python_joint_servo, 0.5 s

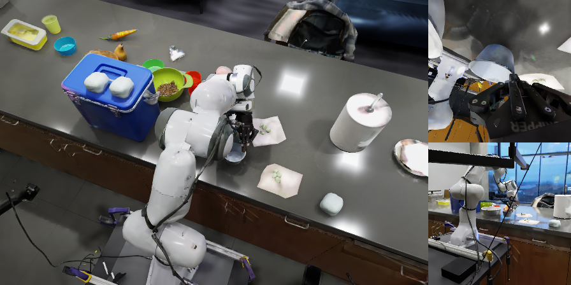R joints -2 34 -3 -93 -18 84 139, 482 -131 71, -68 -26 -68, 55 -80 -24, 5. Camera -138 -203 1141, 49 16 -86, 32 -95 0
arm.servo_j([-0.037, 0.592, -0.058, -1.619, -0.314, 1.474, 2.433])
arm.gripper.move(0.005)

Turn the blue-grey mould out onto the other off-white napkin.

arm.servo_j([-0.037, 0.610, -0.055, -1.638, -0.323, 1.516, 2.418])
arm.gripper.move(0.000)
